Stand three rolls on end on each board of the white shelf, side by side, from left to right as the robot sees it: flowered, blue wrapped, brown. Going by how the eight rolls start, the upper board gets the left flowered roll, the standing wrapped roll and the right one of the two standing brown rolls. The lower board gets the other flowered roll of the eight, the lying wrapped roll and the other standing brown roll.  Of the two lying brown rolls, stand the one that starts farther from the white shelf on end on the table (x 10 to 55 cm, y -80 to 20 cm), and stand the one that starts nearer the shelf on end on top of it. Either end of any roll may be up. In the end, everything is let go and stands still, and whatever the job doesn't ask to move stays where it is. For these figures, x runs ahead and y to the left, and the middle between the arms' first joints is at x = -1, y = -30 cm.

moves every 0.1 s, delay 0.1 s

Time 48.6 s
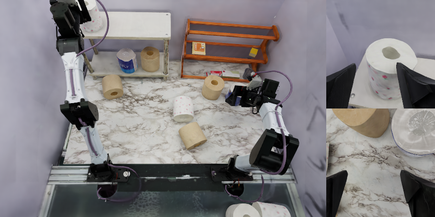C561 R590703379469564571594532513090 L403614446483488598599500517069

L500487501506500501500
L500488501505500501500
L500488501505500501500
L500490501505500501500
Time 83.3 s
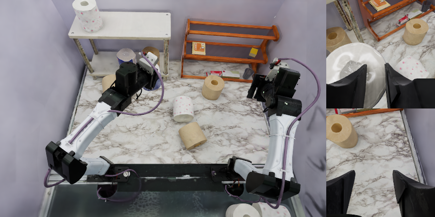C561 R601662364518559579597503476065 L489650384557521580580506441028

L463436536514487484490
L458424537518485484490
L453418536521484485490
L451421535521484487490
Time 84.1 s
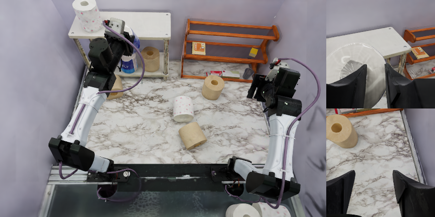C561 R601662364518559579597503476065 L460615410528485595596502472028

L458450549507485496490
L472466554503490497490
L484487556497493498490
L496514554491497499490
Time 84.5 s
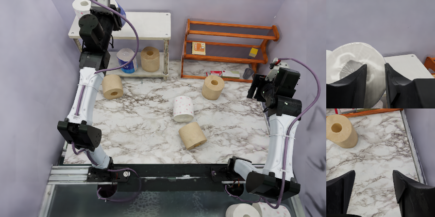C561 R601662364518559579597503476065 L450600425516474595599502484028

L502531550487498499490
L502541536484499500490
L500540523484499500490
L498532509486499500490
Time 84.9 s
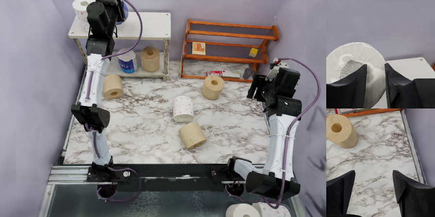C561 R601662364518559579597503476065 L452609443515484598599502485028

L497521500489499499490
L497510496493499499490
L497504496495499498490
L497500496497499498490
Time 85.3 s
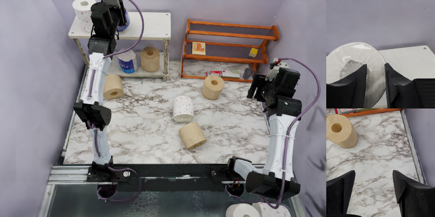C561 R601662364518559579597503476065 L452615444515492599599502485028

L497497497
L497498498
L497500498
L497501498
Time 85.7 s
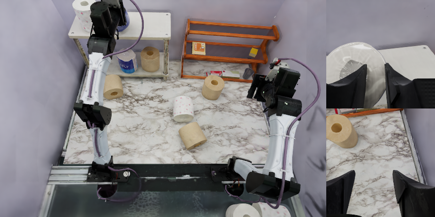C561 R601662364518559579597503476065 L452615443515492599599502485028

L497502498
L497500498
L498498498
L499496498
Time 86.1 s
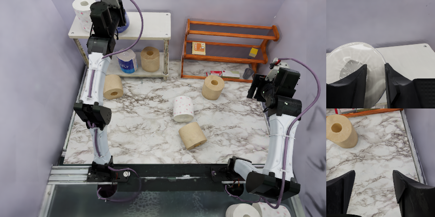C561 R601662364518559579597503476065 L451616443514495599599500486028

L500495498
L500495499
L500497499
hold
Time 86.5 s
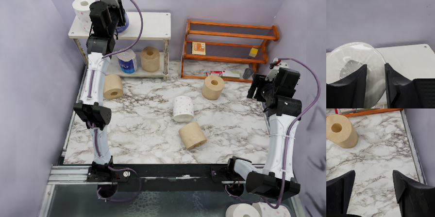C561 R601662364518559579597503476065 L451615443514494599599500486028

hold
hold
L501500500500500500540
L501500500500500500540
L501500500500500500540
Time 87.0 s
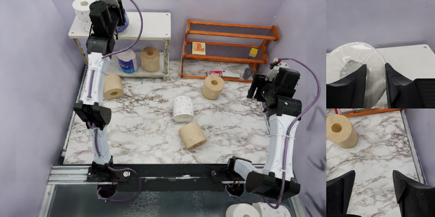C561 R601662364518559579597503476065 L451615443514494599599500486063

L501500500500500501507
hold
hold
hold
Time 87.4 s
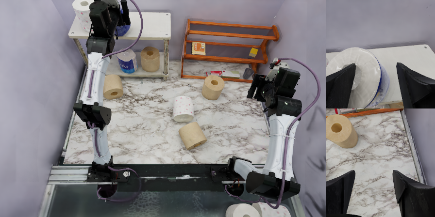C561 R601662364518559579597503476065 L451615443514494599599500486069

hold
L500502500
L500503501
L500503501
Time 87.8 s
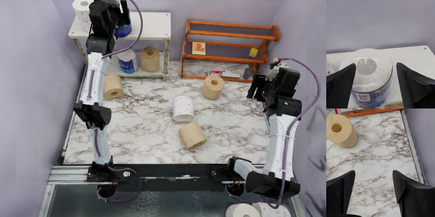C561 R601662364518559579597503476065 L451614443514493599599500486069

L500503501
L500504501
L500506502
L500506502
L501506502
L500506502
L501506502
L500506502
L500506502
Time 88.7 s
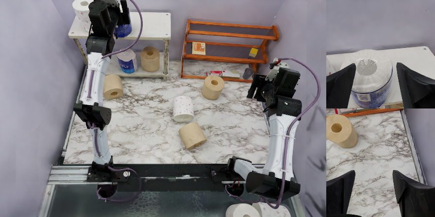C561 R601662364518559579597503476065 L451613442514492599599500486069

L500506502
R499495499499500501500 L500496501503500499500
R497491499497499501500 L501487500506500499500
R495489516498497501500 L500483497507500499500
R494489532499495502500 L500479494507500499500
R489507552499492502500 L497478481503500499500
R484521565499490502500 L496478467499500500500
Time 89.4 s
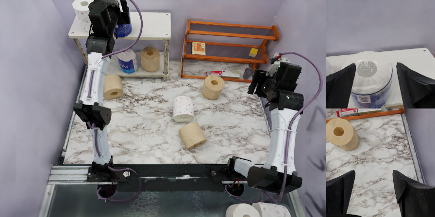C561 R601660369517561578597503477065 L451612443514491599599500486069

R478530576502489501500 L490482440490500501494
R475534582505488500500 L484484414483500502494
R471537584509489499500 L472496405479498502495
R469540583511489499500 L463512408478496502500
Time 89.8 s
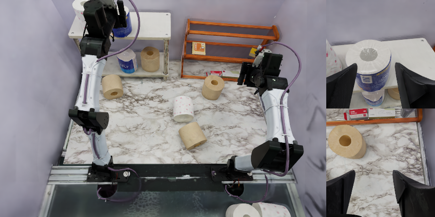C561 R595674392507563577599503489065 L447609426513502599599500487064

R468541576513490498500 L456538423475494501500
R469540570515491498500 L455558436474494501500
R476543549512494499500 L459567443474493499500
R482544532508495499500 L461568443476493499500
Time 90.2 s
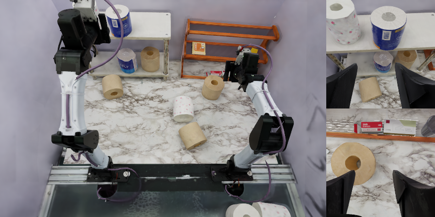C561 R587689409500559580600503498065 L433616406505521598600500495064

R490539513502497499500 L463560439481492498500
R494532503499498500500 L464553436486491499500
R495518501 L467549437489490499500
R495510501 L470547441490490499500
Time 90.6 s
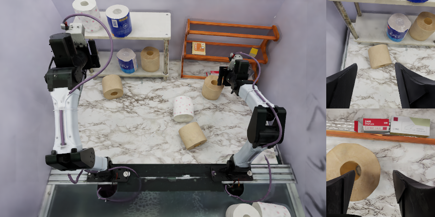C561 R584703412498559580600503500065 L418639386492543590600500509064

R495505502 L477541452492491499500
R495504502 L482538461493493499500
R495505501 L489530473495495499500
R495506501 L493523480496497499500
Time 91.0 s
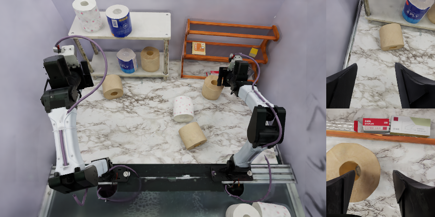C561 R584703413498558581600503500065 L411649374484549585598501518064

R496506501 L497513488
R497505500 L499507493
R499503500 L501505496
L502505497
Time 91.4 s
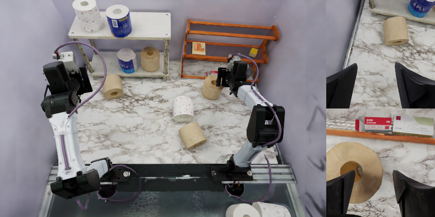C561 R583704413498559581600503501065 L409652371482551584598501521064

L502505497
L502505497
L502504497
L501501498
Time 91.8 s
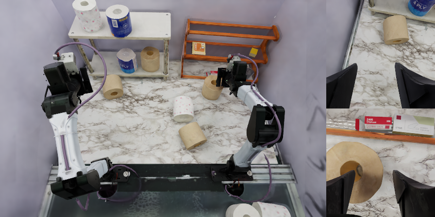C561 R583704413498559581600503501065 L409653370482552584598501520064

hold
hold
hold
hold
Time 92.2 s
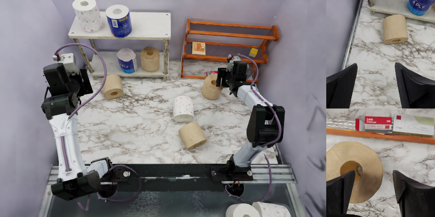C561 R583704413498559581600503501065 L409653370483552584598500520064

R499496502
R497492504502501500500
R497496507503500500500
R497501509505500500500
R499512508504501500500
R501522505
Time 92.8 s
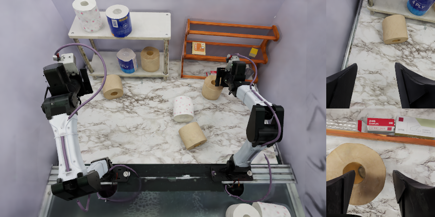C561 R582704414497558582600503502065 L409653370483552584598500520064

R501528499499501500500
R501527497497501500500
R502515499
R501512497
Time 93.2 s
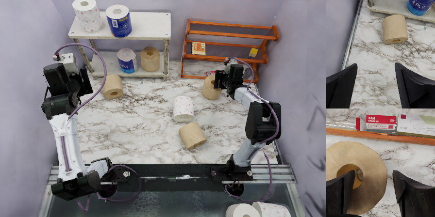C561 R582710415497557582600503502065 L409653370483552584598500520064

R501511495497501500500
R501511494496501500500
R501511494496501500460
R502510494497501500460
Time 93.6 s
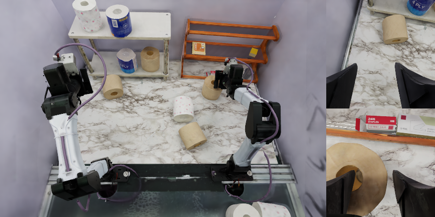C561 R581711416497557582600503502060 L409653370483552584598500520064

R502510494496501500460
R502511494496501500468
R501510494496501500469
R502510494496501500469
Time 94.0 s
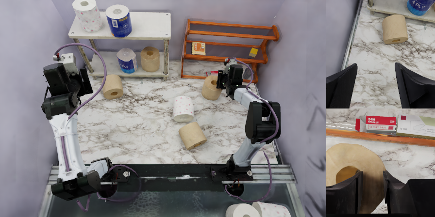C561 R582711416497556583600502502032 L409653370483552584598500520064

R502509495496501500470
R501504496497501501490
R500500497497501501490
R500489498
R499479499498500502490
R499459500497500502490
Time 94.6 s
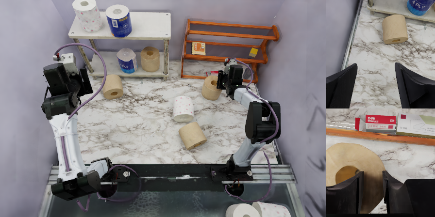C561 R582711415497557582600503502030 L409653370483552584598500520064

R499439502497500502490
R491420505501499502490
R483404510507497503490
R473406512513496504490
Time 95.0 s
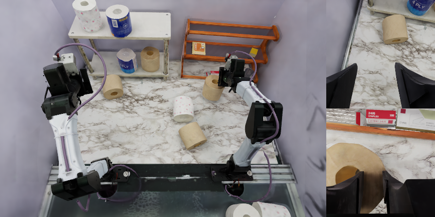C561 R581704414497566575600503502030 L409653370483552584598500520064

R465413510515494505490
R468427509516494505490
R475431510518495504490
R485434512519497504490
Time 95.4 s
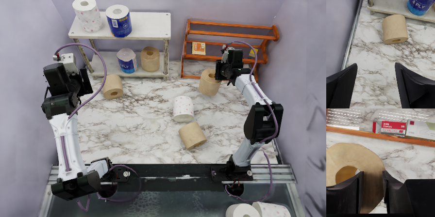C561 R573694415492567574600504507030 L409653370483552584598500520064

R491435513519499504490
R493435514519499504490
R493435514519499504490
R493435514519499504490
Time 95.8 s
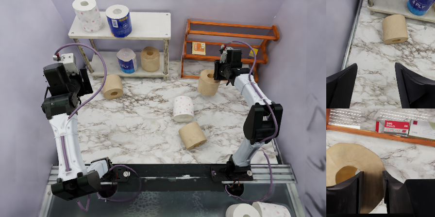C561 R572694414491567574600505508030 L409653370483552584598500520064

R493436514519499504490
R494440512518499503490
R494452509515499503490
R496472508510499502490
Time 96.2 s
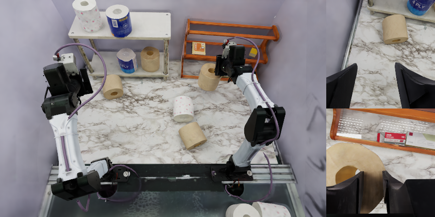C561 R571680417490556582600505508030 L409653370483552584598500520064

R497493506504499501490
R498509504
R499513502
R500513502
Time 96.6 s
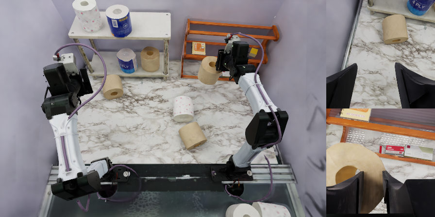C561 R570674418489551585599506509030 L409653370483552584598500520064

R500513501497500500490
R500513501497500500490
R501510500
R501507499
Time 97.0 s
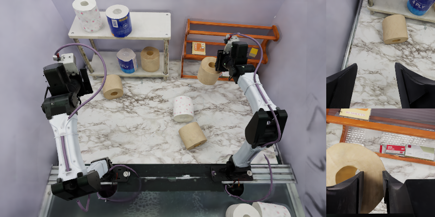C561 R570677419489552585599506509030 L409653370483552584598500520064

R501505499
R501504499
R501504499
R501503499
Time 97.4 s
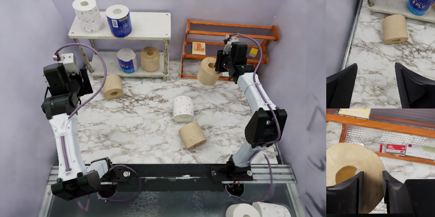C561 R570677419489553584599506509030 L409653370483552584598500520064

R501502499
hold
hold
hold
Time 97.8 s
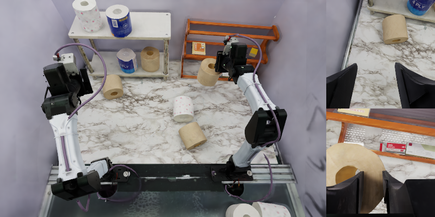C561 R570678418489553584599506509030 L409653370483552584598500520064

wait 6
R496500499499501499490
R493501497498501497490
R478500496498500496490
R463499495497498496490
R442495493498494496490
R429490493499491497490
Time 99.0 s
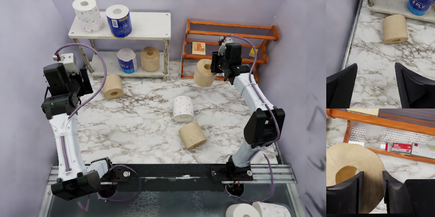C561 R560679417486554583599505514030 L409653370483552584598500520064

R421485491502488499490
R418482489503486501490
R419488484502485501490
R420492483502484500490
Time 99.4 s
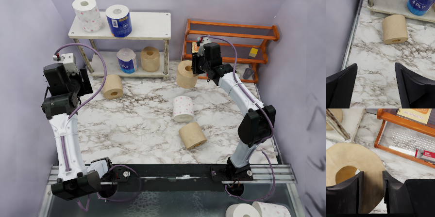C561 R535676415473553580596505529030 L409653370483552584598500520064

R422503478500483498490
R422511475499482497490
R425518472499481496490
R427521471500480496490
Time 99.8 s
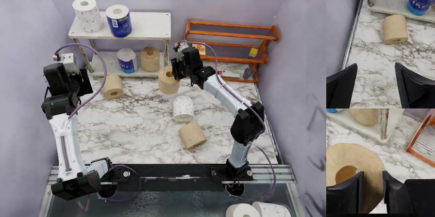C561 R510680407458554573588505547030 L409653370483552584598500520064

R430525470501480497490
R431526470502480498490
R443532476503484499490
R455541481503487499490
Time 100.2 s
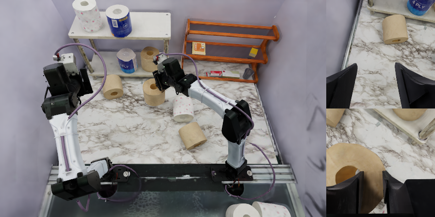C561 R485691396445557561576505565030 L409653370483552584598500520064

R474547489503492499490
R488549495502496498490
R495539499502498498490
R497528501502498498490
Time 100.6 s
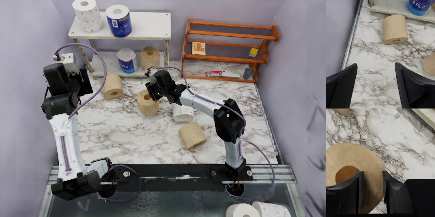C561 R481708392443560556573505568030 L409653370483552584598500520064

R498519500502498498490
R500517498501498497490
R501515497501498497490
R502514496500498496490
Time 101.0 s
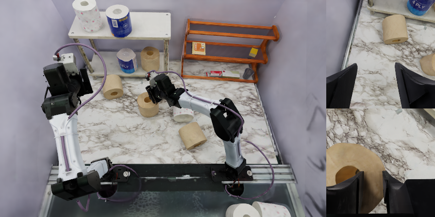C561 R480710393442559557573505569030 L409653370483552584598500520064

R502514496499499496490
R502513495499499495490
R502514495499499495490
R502513495499499495490
R503513495499499495490
